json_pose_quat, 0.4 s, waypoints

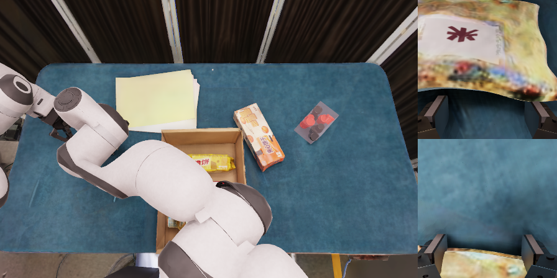R 506 339 14, 0 1 -100, -98 22 0, 60. L 540 449 20, -19 -51 -84, -94 35 0, 60. Camera 248 -4 876, 33 1 -94, 7 -100 1
{"right": {"position": [0.506, 0.339, 0.014], "rotation": [0.000, -0.625, 0.780, 0.003], "gripper": 0.060}, "left": {"position": [0.540, 0.449, 0.020], "rotation": [0.232, 0.546, -0.788, 0.162], "gripper": 0.060}}

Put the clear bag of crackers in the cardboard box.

{"right": {"position": [0.509, 0.344, 0.027], "rotation": [0.010, -0.622, 0.783, 0.008]}, "left": {"position": [0.534, 0.442, 0.031], "rotation": [0.243, 0.542, -0.787, 0.163]}}
